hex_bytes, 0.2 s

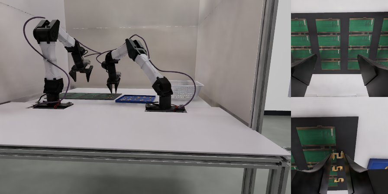R -233 192 1265, 6 91 40, 99 -1 -11, 27. L -463 107 1264, 5 86 51, 99 0 -10, 94. Camera 226, 0 18 98, 100 0 0

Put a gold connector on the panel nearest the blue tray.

7F27FD812800800800C9B800800800800800800000
